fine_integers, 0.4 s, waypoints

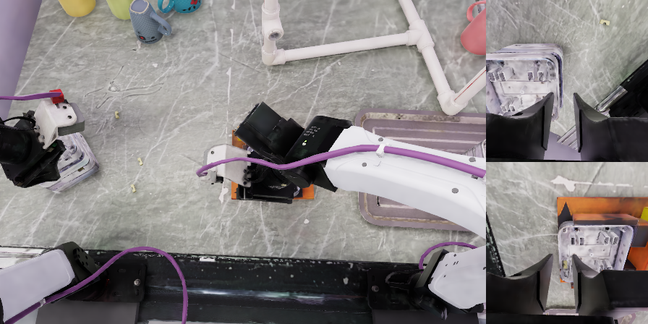R 176 -22 58, 1 38 -92, 100 3 2, 30. L 194 374 109, 20 -32 -93, -82 -58 2, 30. Camera -2 7 706, 34 3 -94, 3 -100 -2
17562,-2183,5779,-19831,-20418,-4104,3019,19415,37361,10941,25866,-13282,4838,2993

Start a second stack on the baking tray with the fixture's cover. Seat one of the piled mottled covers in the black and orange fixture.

17403,-3061,3372,-19921,-20432,-3835,3018,19990,37897,9752,26041,-13472,5036,2990
